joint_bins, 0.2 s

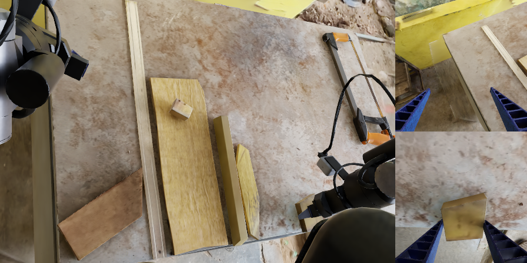R joints -61 -89 63 -102 -93 81 -84, 309 -395 23, -8 -3 -100, 41 -91 0, 66. L joints -27 115 -27 -140 53 42 18, 408 303 157, 71 -6 -71, -8 -100 -1, 103. Camera 70 238 706, 42 -36 -83, 16 -88 46

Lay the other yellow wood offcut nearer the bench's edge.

130 129 129 128 129 125 127 193 128 128 128 128 128 128 128 254
